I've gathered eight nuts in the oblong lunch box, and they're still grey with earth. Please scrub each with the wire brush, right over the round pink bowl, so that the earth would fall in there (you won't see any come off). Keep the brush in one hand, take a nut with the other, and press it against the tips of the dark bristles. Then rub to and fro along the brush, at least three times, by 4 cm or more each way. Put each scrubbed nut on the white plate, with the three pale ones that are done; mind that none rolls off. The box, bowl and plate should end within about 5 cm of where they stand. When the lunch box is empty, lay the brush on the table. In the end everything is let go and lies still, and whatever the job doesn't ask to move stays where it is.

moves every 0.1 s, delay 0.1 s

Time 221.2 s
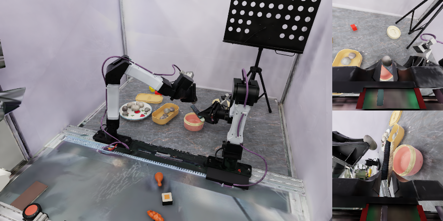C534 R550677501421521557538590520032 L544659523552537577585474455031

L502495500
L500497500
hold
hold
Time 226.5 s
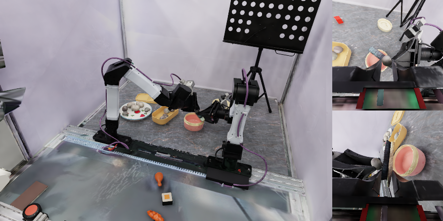C534 R549676501420519556537590522032 L545666510561534572579470447031

R498498496500497501490 L475503565499484503490
R499497498501498501490 L482503542500490503490
R500496500502499500490 L492503514500497503490
R501496502 L508503474500508503490
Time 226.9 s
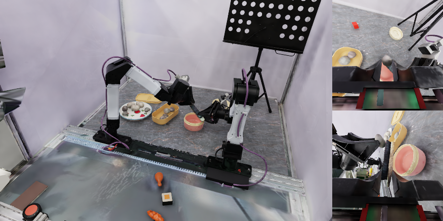C534 R549676501419519555536591522032 L539666527550534580586470459031

R502496504503502499490 L518503448500515503490
R502495505503502499490 L518503443500516503490
R503494506504502499490 L515503449500515503490
R501496503503501499490 L501504491499504503490
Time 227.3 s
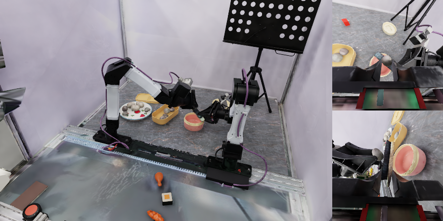C534 R549676501419519556536591522032 L545665510561533572579470447031

R500497500502500500490 L490504527499494503490
R499498498501499500490 L480504553499487503490
R498498496500498501490 L474504565499484503490
R499497498501498500490 L482504542500490503490
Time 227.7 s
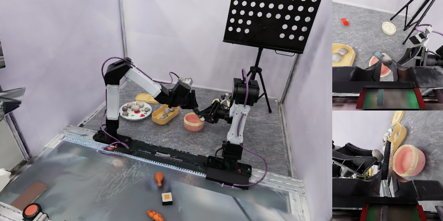C534 R549676501419519556536591522032 L542665521554534577584470454031

R500496500502499500490 L492504515500497503490
R501496503 L508503474500508503490
R502496504503501499490 L518503447500515503490
R502495505503502499490 L518503443500516503490
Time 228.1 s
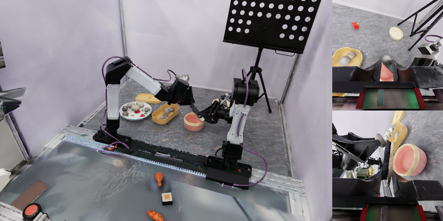C534 R549676501419519555536591521032 L542665521554533577584470455031

R503494506504502499490 L515504450499514503490
R501496503503501499490 L500504493499503503490
R500497500502500500490 L489504529499494503490
R500498499501499500490 L480504553499488503490
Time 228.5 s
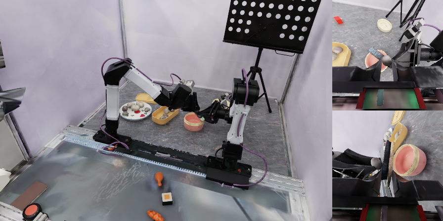C534 R549676501419519556536591522032 L545665510561533572579470447031

R499498497501498500490 L474504565499484503490
R500501499500500499490 L476500544499489505490
R503505503499503497490 L479495519499495506490
R503505504500503497490 L467495500490503516490
